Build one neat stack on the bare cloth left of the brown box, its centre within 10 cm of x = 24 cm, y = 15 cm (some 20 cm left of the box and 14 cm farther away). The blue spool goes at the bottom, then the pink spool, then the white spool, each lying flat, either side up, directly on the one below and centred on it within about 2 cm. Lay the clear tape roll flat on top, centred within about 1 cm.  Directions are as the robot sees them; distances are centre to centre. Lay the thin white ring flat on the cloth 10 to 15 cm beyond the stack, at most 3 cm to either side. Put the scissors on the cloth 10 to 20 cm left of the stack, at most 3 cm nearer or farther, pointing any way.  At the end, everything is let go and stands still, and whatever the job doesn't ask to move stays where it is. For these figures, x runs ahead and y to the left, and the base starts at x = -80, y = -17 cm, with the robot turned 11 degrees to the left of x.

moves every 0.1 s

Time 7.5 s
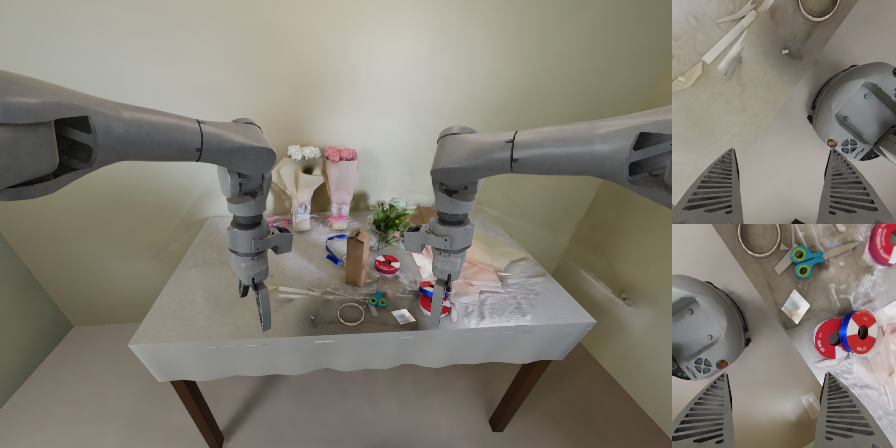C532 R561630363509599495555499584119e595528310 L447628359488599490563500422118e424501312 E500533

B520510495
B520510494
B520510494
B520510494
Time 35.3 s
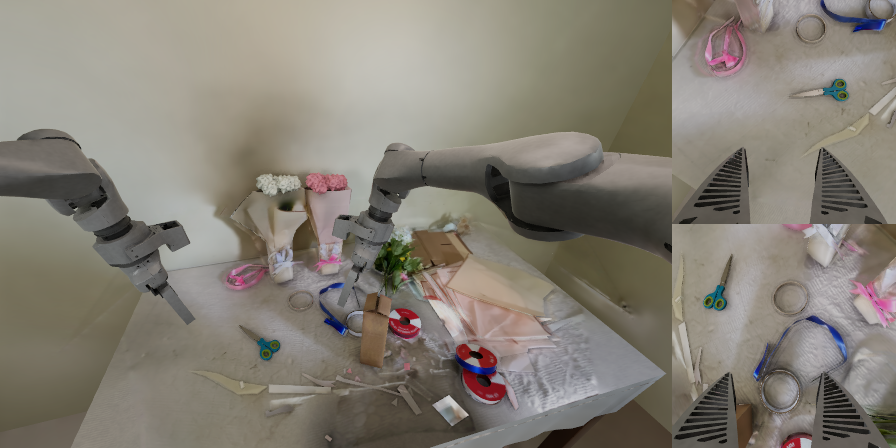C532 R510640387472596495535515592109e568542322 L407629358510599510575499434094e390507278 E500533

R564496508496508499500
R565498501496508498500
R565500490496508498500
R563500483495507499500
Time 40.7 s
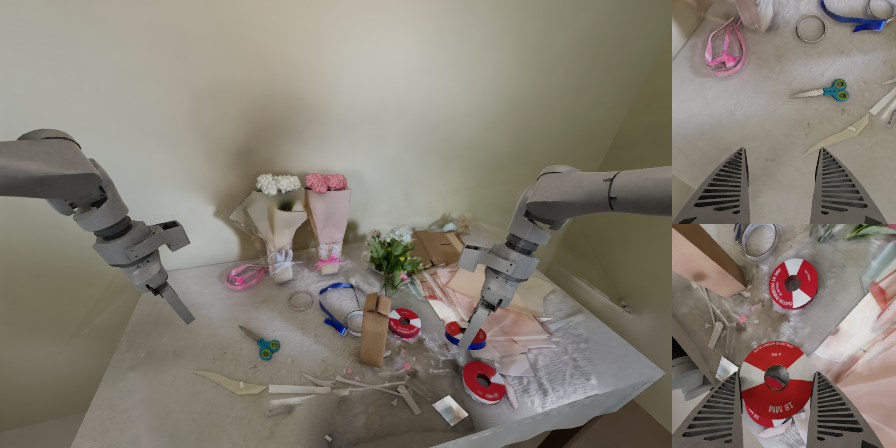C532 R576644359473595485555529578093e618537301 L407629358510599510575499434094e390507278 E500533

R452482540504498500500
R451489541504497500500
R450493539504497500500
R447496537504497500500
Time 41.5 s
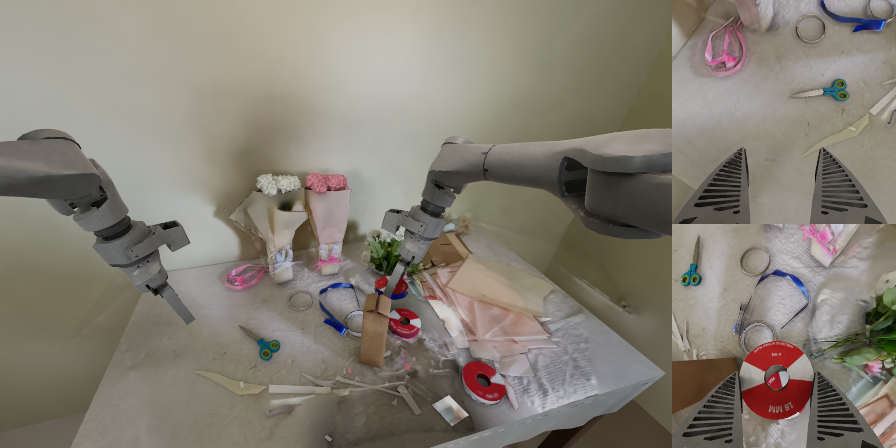C532 R534638389473596496549517585093e584542320 L407629358510599510575499434094e390507278 E500533

R436506514505496500500
R435508504505495500500
R434511496505495500500
R437514482505495501500
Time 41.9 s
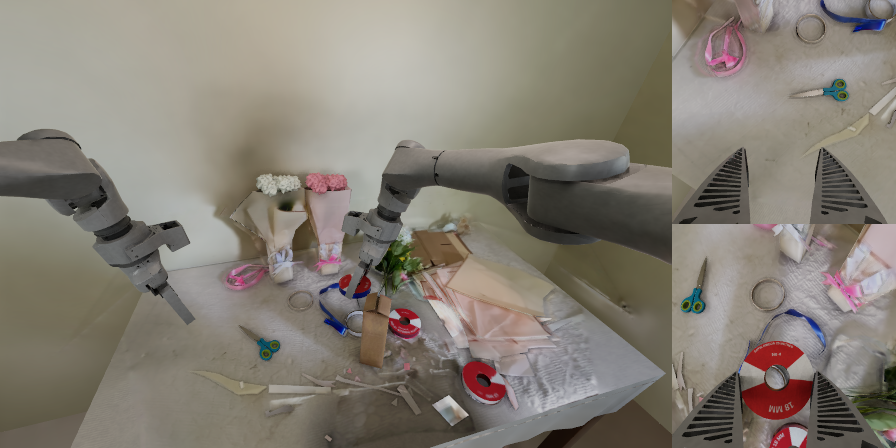C532 R509640391473596504544509590093e570545322 L407629358510599510575499434094e390507278 E500533

R439516473505495501500
R446519467504495500500e488522495
R447521466503495499500e482525494
R451529464503495499500
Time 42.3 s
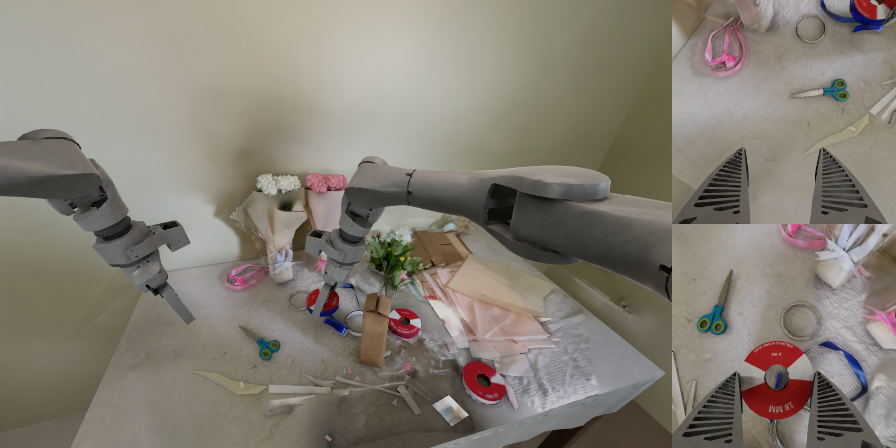C532 R488647380473596510538501593093e565552320 L407629358510599510575499434094e390507278 E500533

R450530466503495500500
R467535474501496500500
R481537483
R493531495
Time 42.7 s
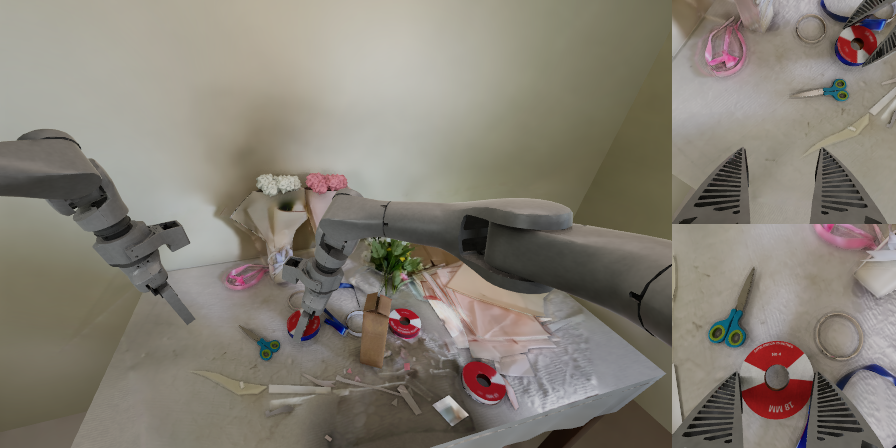C532 R477660372473596511534499594093e558560316 L407629358510599510575499434094e390507278 E500533

R496523497
R497513498
R498507498
R498503499500500500518
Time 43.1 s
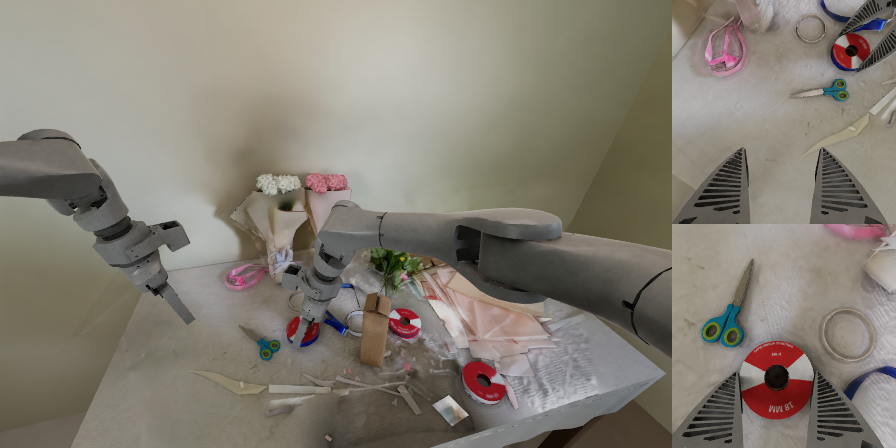C532 R476664372472596511534499594096e557563315 L407629358510599510575499434094e390507278 E500533

R499502499500500500518
R499502499500500500511
R500502499
R500502499
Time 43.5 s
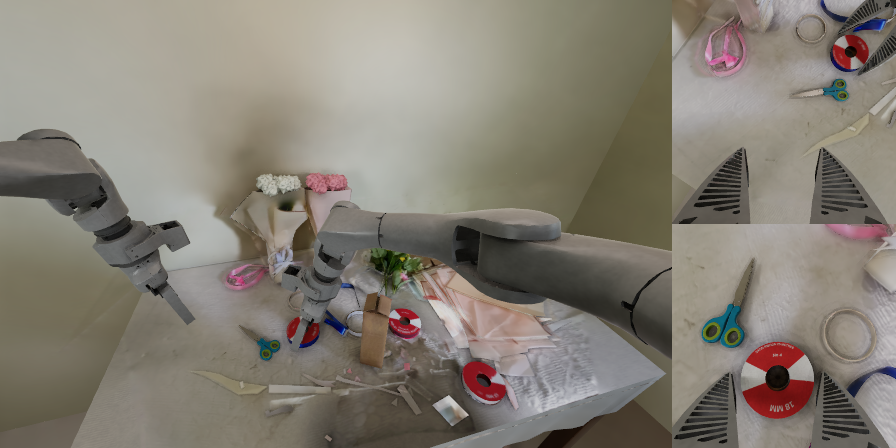C532 R476665372473596511534499594109e557563315 L407629358510599510575499434094e390507278 E500533

hold
hold
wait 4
R500488500
R500476500
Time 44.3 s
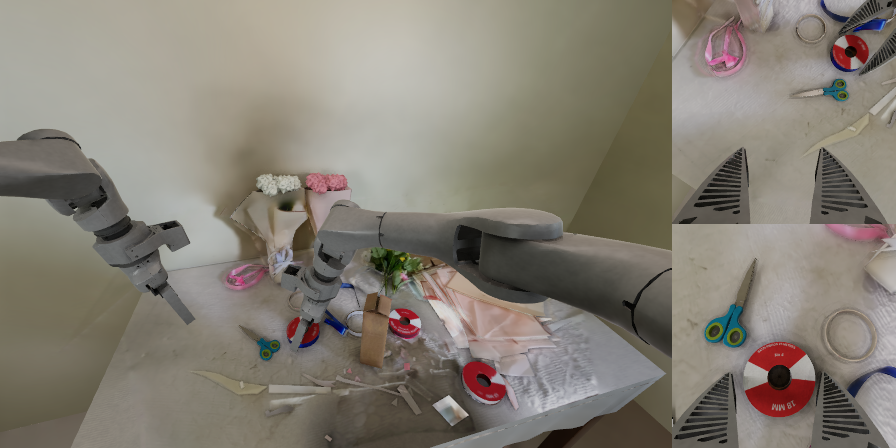C532 R476662371472596511533499594109e558562316 L407629358510599510575499434094e390507278 E500533

R510463509500498500500
R521458516500495500500
R536464529501492499500
R542471537501490499500
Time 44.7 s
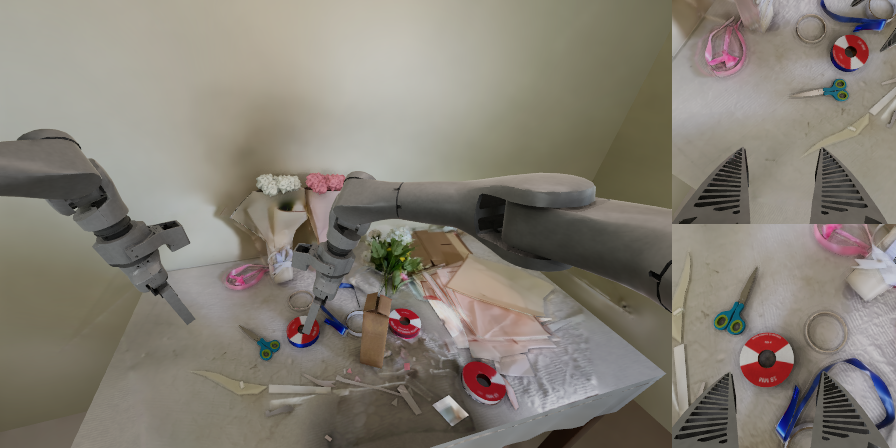C532 R486650377472596506524501597109e565553320 L407629358510599510575499434094e390507278 E500533

R547477542502490499500
R548481541502489500500
R553487532501489500500
R556491525501489499500
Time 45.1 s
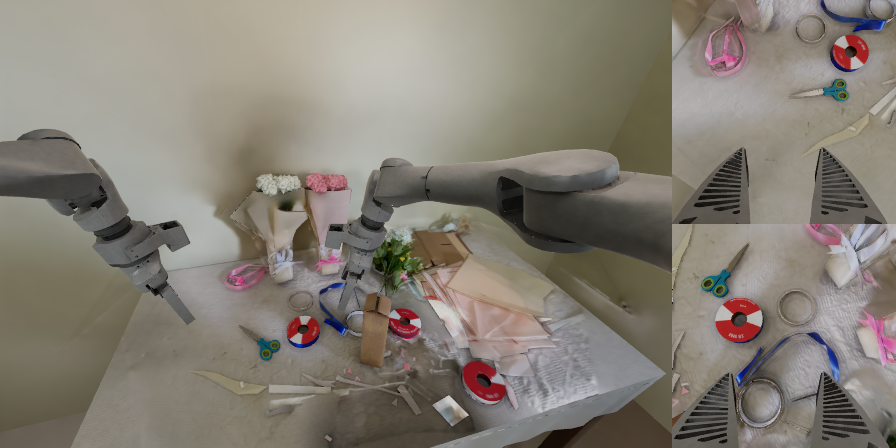C532 R506645390473596502507500600109e572547321 L407629358510599510575499434094e390507278 E500533

R560496510501490499500
R562500499501492499500
R562505485500493499500
R560508476500494499500
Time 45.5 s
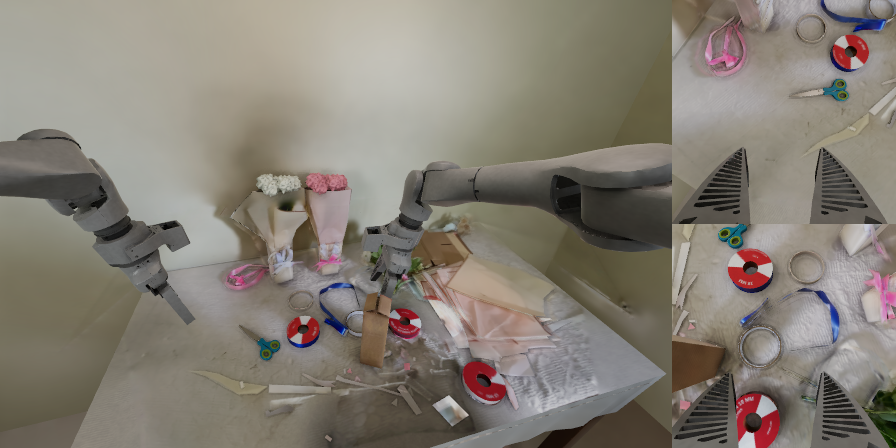C532 R531647388475597500495499600109e589545318 L407629358510599510575499434094e390507278 E500533

R555514475500495499500
R551518476500496500500e542506477
R533519484e525510483
R517522488
